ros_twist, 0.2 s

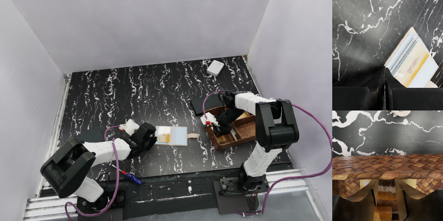R 250 -240 22, -15 53 -83, 98 19 -6, 26. L 256 67 18, 63 -17 -75, 49 -66 56, 0. Camera -143 26 891, 54 -4 -84, -10 -99 -2

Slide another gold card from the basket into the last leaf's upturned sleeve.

right_twist: {linear: {x: -0.020, y: -0.006, z: 0.034}, angular: {x: 0.12, y: 0.01, z: -0.18}}
right_gripper: {position: 0.028}
left_twist: {linear: {x: 0.000, y: -0.002, z: 0.000}, angular: {x: 0.00, y: 0.00, z: 0.00}}
left_gripper: {position: 0.000}
